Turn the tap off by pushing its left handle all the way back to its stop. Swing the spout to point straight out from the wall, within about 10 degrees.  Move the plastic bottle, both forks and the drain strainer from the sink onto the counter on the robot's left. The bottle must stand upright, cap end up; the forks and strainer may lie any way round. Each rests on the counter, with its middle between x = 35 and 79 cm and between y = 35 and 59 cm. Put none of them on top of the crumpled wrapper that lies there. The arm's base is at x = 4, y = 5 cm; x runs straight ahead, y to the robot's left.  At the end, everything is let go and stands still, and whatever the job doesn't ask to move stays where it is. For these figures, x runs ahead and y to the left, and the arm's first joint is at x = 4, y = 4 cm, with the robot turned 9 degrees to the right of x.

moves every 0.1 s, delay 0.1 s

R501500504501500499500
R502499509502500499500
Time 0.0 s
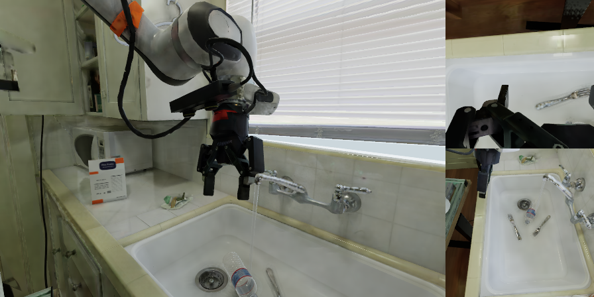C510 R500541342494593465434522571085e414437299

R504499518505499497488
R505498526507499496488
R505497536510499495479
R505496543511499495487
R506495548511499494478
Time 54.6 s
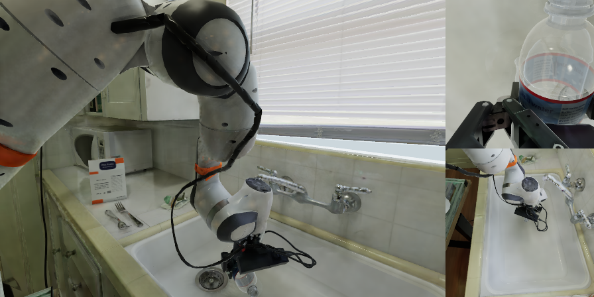C510 R514629406492596527404500472063e483476334

R442442492491511508490
R439439492491512508490
R439438491490512508490
R439437492490513509490
R440438492490514509490
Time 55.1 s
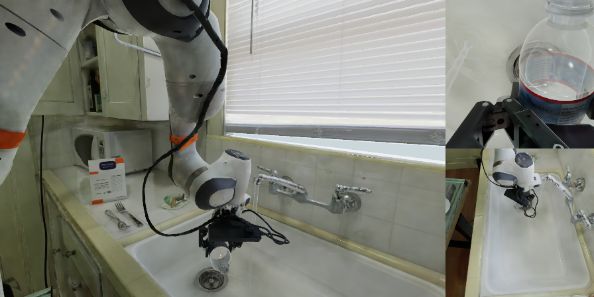C510 R493610405485597518402487488063e466458332

R440438496489515509490
R440439499488516510490
R441441505486517511490
R443443511486518512490
R446448516486518513490
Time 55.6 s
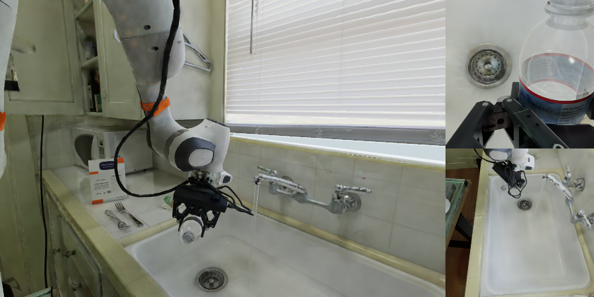C510 R472591405476597506404476511063e448446328

R450451522486518514490
R454456527486518515490
R457459531485518516490
R459462534486517517490
R461465536486517517490
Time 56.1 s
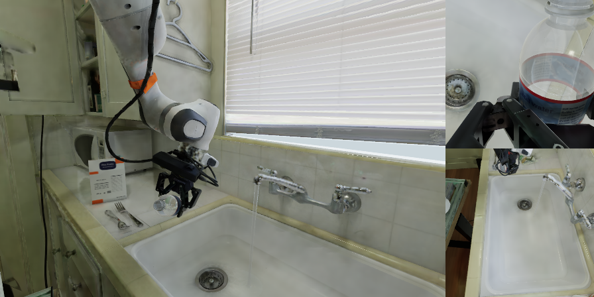C510 R458578410465594495412469536063e441443328

R462469539486516518490
R462471541486516519490
R463473544486517519490
R463473545485517520490
R463473545485517520490
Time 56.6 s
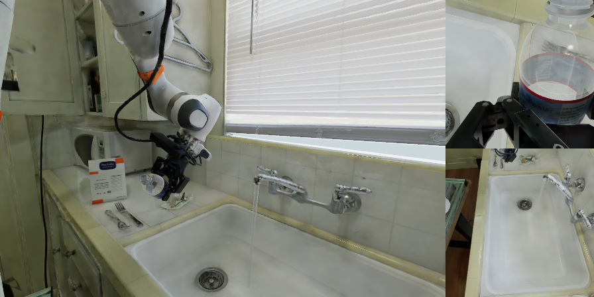C510 R445568421447584488430465562063e445447334

R463473546485517520490
R464474546485516520490
R464474545484516520490
R464475545484516520490
R464476545484516520490
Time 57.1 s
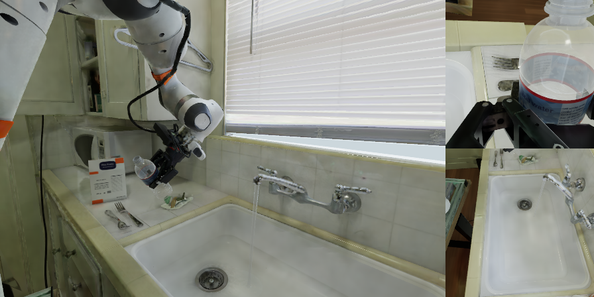C510 R433561433430570486453469583063e452454342

R465479546484515520490
R465481546483515521490
R465486546483514521490
R466491546483514521490
R468500545483512520490
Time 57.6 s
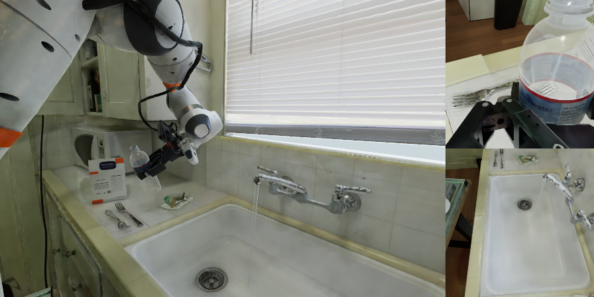C510 R421559446417554489476483595063e457464351

R470506543483510519490
R479503534488506515490
R483506530491505514490
R486506527492504512490
R488505525493504512490
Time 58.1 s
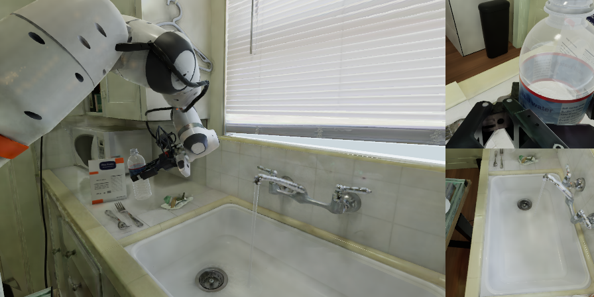C510 R414566455410542489486496599063e460475359

R490500521495503510490
R493500517497502509490
R496500514499501507490
R497499512500501506490
R498499511500501506490
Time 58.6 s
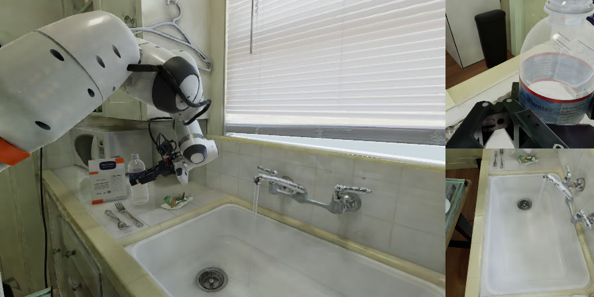C510 R411571458408537490489501599063e462482363

R498499510500501506490
R498500510500501505490
R498500510500501505490
R498500510500501505490
R498498511501500504490
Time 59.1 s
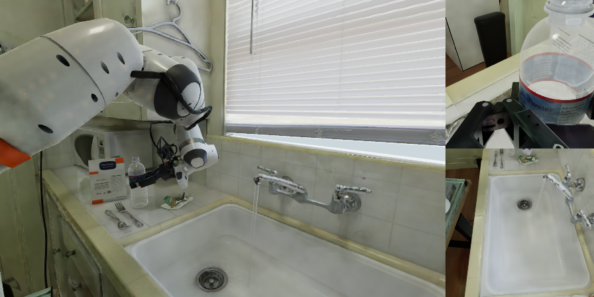C510 R411574458407535490490502599063e462485364

R498496510501500504490
R498495510501500504490
R498495509501500504490
R499495508501500503490
R499495508501500503490
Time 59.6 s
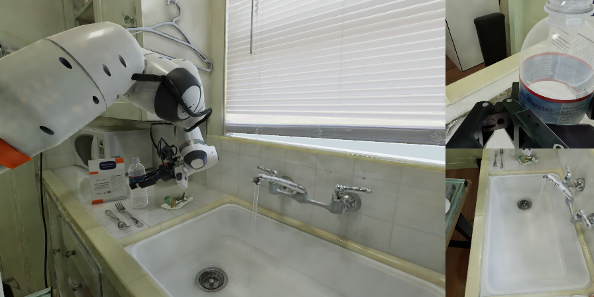C510 R411575459407535490490502599063e462487365

R499495507501500503490
R499495505500500503490
R500496503
R500497501
R501498500
